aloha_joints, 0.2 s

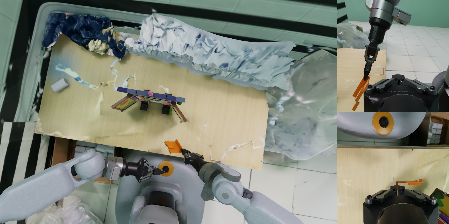R joints -130 -30 81 131 -21 14 -35, 355 -63 166, 23 47 -85, -6 88 47, 4. L joints 111 25 -55 -130 -75 -5 36, 261 8 248, -9 -88 -46, -100 6 7, 0. Camera 473 15 987, 6 2 -100, 15 -99 -1
[1.936, 0.436, -0.960, -2.263, -1.303, -0.083, 0.620, 0.00, -2.268, -0.523, 1.422, 2.286, -0.375, 0.247, -0.619, 0.04]

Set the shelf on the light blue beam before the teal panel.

[2.051, 0.388, -0.878, -2.245, -1.504, -0.166, 0.575, 0.00, -2.268, -0.523, 1.422, 2.286, -0.375, 0.247, -0.619, 0.00]
